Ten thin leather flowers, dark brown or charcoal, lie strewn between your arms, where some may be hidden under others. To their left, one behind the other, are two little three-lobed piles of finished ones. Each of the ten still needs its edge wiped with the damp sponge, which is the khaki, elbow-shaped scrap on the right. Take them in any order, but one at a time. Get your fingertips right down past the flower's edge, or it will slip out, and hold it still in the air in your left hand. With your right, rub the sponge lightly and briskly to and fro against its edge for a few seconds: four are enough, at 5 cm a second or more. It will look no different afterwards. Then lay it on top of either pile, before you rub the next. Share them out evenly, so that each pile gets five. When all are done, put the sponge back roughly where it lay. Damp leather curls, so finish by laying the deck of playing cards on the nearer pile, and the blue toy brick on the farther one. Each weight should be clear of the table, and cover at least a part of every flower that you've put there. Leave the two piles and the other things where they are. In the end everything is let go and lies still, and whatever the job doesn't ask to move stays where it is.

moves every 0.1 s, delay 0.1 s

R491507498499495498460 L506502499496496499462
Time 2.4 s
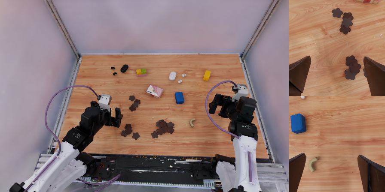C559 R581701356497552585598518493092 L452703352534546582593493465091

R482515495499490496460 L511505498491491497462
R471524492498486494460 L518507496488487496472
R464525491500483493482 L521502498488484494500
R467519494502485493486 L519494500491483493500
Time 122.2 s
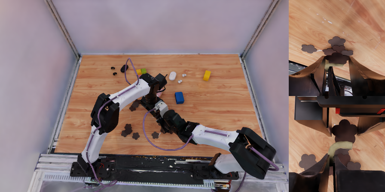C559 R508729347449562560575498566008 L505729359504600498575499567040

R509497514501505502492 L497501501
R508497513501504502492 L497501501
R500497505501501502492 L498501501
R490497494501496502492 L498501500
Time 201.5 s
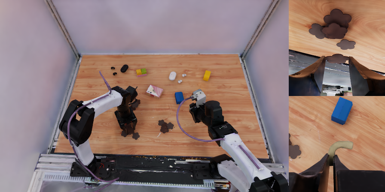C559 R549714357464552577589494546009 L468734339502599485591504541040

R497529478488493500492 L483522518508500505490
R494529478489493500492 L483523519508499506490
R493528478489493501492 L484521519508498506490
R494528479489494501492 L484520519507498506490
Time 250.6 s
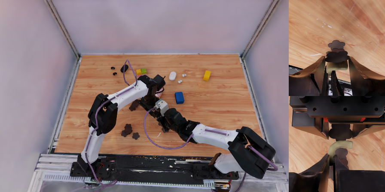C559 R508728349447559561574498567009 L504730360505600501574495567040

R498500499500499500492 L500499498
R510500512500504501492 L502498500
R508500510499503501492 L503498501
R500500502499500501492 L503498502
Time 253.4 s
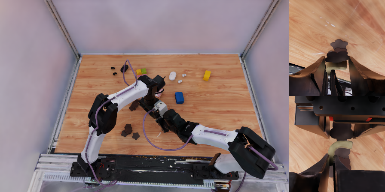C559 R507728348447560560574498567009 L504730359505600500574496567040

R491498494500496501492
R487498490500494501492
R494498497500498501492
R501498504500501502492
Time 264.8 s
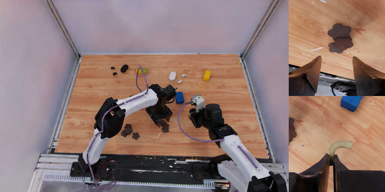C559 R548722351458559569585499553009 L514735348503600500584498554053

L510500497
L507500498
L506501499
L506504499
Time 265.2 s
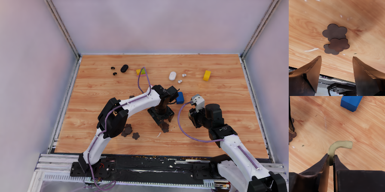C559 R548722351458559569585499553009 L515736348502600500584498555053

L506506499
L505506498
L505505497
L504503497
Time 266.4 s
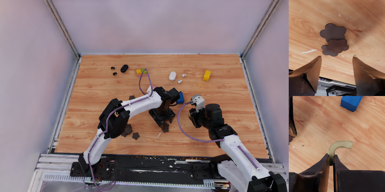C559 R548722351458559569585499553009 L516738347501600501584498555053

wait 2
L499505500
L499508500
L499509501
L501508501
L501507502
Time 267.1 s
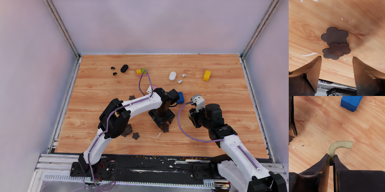C559 R548722351458559569585499553009 L516740347501600501583499555053

L501506502
L501506501
L501505501
L501505501
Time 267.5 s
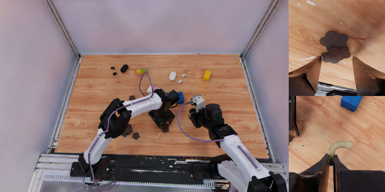C559 R548722351458559569585499553009 L516742347501600501583499555053

L500503501
L501503501
L500502501
L500502501
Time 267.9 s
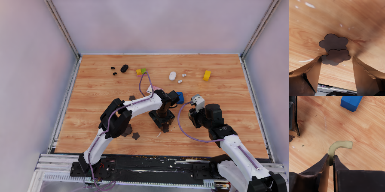C559 R548722351458559569585499553009 L516743347501600501583499555053

L500502501
L500502501
L500502501
L500502501
L500502501
L501502500
L501502500
L501502500
L500502501500500500474
L500502501500500500474
L502502502500500499480
L506501504501500497489
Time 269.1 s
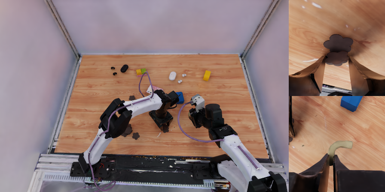C559 R548722351458559569585499553009 L514744346499600500584501555040

L506501504501500497489
L506501503501500497489
L506489503
L507477503501500497490
R489502497500499500492 L506469503
R477503495500497500492 L506461504501499497490
R465505493500496500492 L498459509500496497490
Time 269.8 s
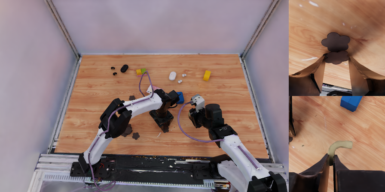C559 R546722350458559568584499554009 L516741347501600501584499555040

R457505493501496500492 L487460513499494498490
R461503497502499501492 L482463515498493499490
R461502500503501502492 L476463523499491498490
R461501502503502502492 L476463527500491496490
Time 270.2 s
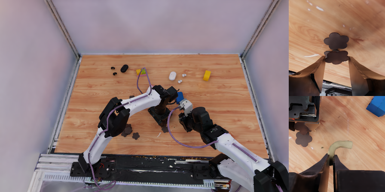C559 R534726346452562562579499561009 L513739350498600500581502559040

R460499502503502503492 L476464526500492495490
R458496503504501504492 L478465522500493495490
R458490507506502505492 L482467517500494495490
R459485511507502506492 L486469511499496495490
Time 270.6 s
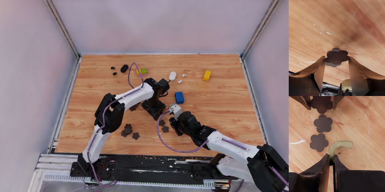C559 R524731342452565559576498564009 L505737360499600499574502567040

R461481513507502507492 L489470508499497495490
R471478514507503507492 L492471504500499495490
R475479516506502507492 L496471501500500496490
R477480516506501506492 L499471499501501496490
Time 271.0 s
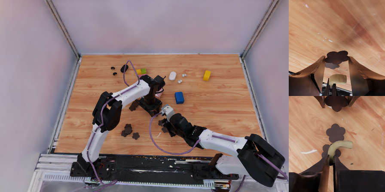C559 R515732343451564559576498565009 L501736363499600498571502570040

R477482516505500505492 L500472497501501496490
R477483515505500505492 L500472498501501496490
R478483513505500505492 L500472498501501496490
R478483512505499505492 L500473499501501496490
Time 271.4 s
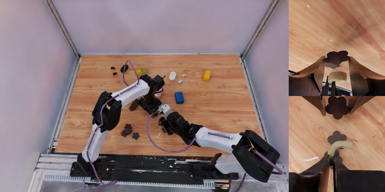C559 R513732345451564559576498565009 L501735362500600497571502570040

R479482512505499505492 L501480500501501497490
R479482512505499505492 L501489502
R481482511505499505492
R484483509505499505492 L499505501
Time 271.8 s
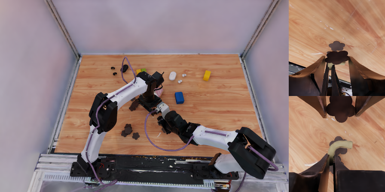C559 R510732346450563559575498566009 L502728362503600499572499569040

R486483507504499505492 L500505501
R486483507504499504492 L501505501
R487484506504499504492 L501505501
R487484506504499504492 L501505501
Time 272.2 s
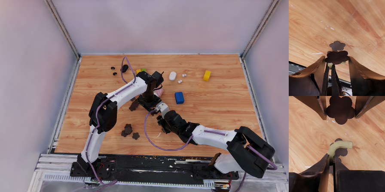C559 R509732347449563559575498566009 L501728362503600498572499569040

R489486505504500504492 L501505500
R493491504503500502492 L501505500
R497495503 L501505500
R500498502 L501505500
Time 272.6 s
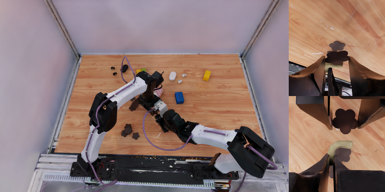C559 R506728348447559560574499567009 L501728362503600498572499569040

L501505500
L501504501
L501502501
hold
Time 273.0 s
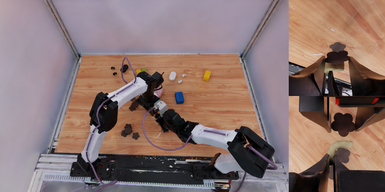C559 R506728349447559562575498566009 L501729362502600497572500569040

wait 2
R501501500 L505502495501501500490
R502501501499501500492 L509504490500503500490
R498501496499499500492 L509504489500504500490
R493501491499497500492 L508504488499503501490
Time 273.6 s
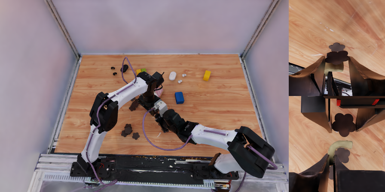C559 R506728349447559562575498566009 L502729362503600498572499569040

R503501502499501500492 L505504490499503501490
R514501514499506500492 L502504493
R512501512499505500492 L501504495
R504501503499501500492 L500503495
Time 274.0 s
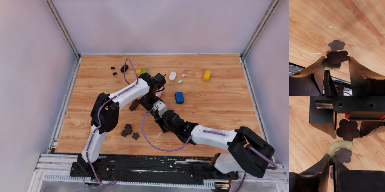C559 R506728349447558562575498566009 L504729361503600498574499567040

R492501490499496500492 L500503495
R486501484499494500492 L500503495
R499501497499499500492 L500503495
R514501513499506500492 L500503496
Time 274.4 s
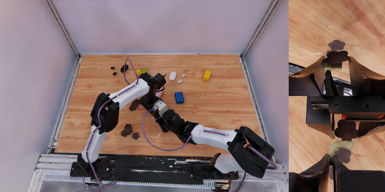C559 R505728348446558561574498567009 L504729361503600498574499567040

R513501512499505500492 L499503496
R504501504499502500492 L499503496
R493501491499497500492 L498503495
R488501486499494500492 L498502495
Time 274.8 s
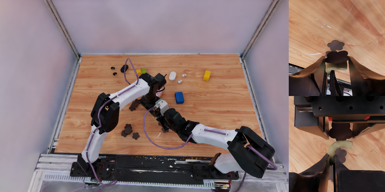C559 R507728350449559563576498565009 L504730361503600499574498567040

R499501498499499500492 L499502496
R513501512499505501492 L500500497
R510501510499504501492
R503501502499501501492
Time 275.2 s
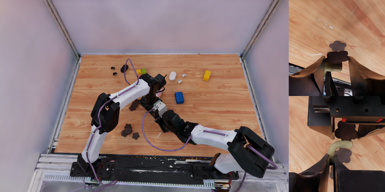C559 R506728349447559562575498566009 L504730360502600498574500567040

R493501491499496500492 L501500498
R489501487499495500492 L501500498
R499501498499499500492 L501499498
R511501512499505501492 L502499500
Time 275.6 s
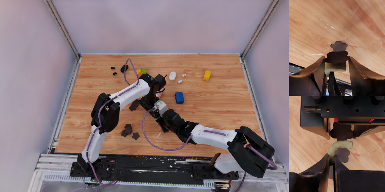C559 R506728348447559561575497566009 L503730360501600497574501567040

R509501510499504501492 L502499501
R502501503499501501492 L502499501
R493500493500497501492
R489500489500495501492
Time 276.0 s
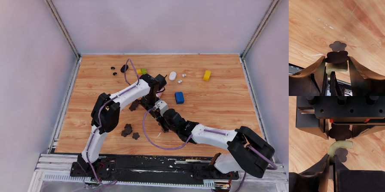C559 R507728349449559562576498565009 L504730360502600498574500567040

R499500499500499501492
R511500512499505501492
R509500510499504501492 L501499501
R502500503499501501492 L501499501
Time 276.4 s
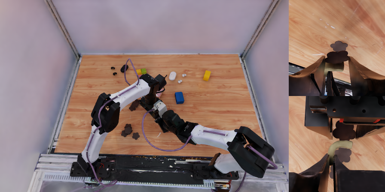C559 R506728348448559562575498566009 L503730360502600498574500567040

R492500493500497501492
R488500489500495501492
R498500499500499501492
R511500512499504502492
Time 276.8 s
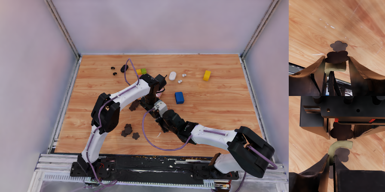C559 R506728348448559562575497566009 L503730360501600497574501567040

R509500511499504502492 L501499501
R501500503499501501492
R492499493500497501492
R488499489500495501492 L498499498
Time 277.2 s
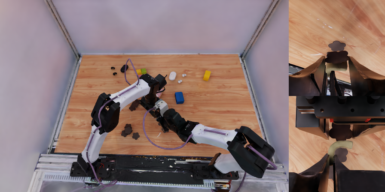C559 R507728349449559562576498565009 L504730360502600498574499567040

R498499500500499501492
R511499513500505502492
R508500511500504502492 L501499502
R501500503500500502492 L501499502
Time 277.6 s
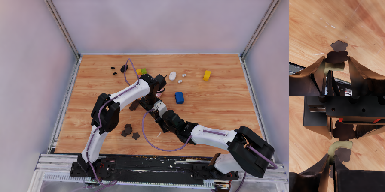C559 R507728348448559561575498566009 L504730360502600497574500567040

R492499494500497501492
R488499489500495501492
R499499500500500501492
R510499513500505502492
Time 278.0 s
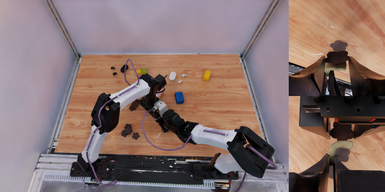C559 R506728348448559561575497566009 L503730359501600497574501567040

R508499511500504502492 L502499502
R501499503500500502492 L502499502
R492499494500497501492
R488499489500495501492
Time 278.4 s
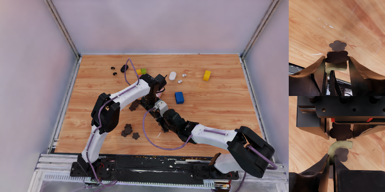C559 R507728349449560562576498565009 L504730360502600498574500567040

R495499497500498501492
R502499504500501502492
R509499511500504502492 L502499503
R510499513500504502492 L502499503
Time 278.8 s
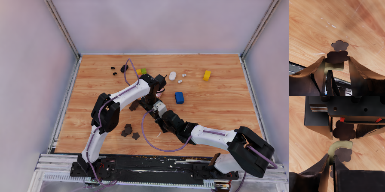C559 R506728347448560561575498567009 L503730359501600497574501567040

R511499513500505502492 L501499502
R506499509500503501492
R502499504501501501492 L498500499
R498499501 L498500498
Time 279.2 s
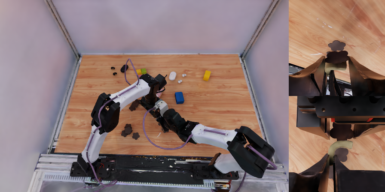C559 R507728349449560562576498565009 L504730360503600498574499567040

R496499499501499501492 L498500498
R497499499 L498500499
R497499500 L498500499
R498499501
R499499502
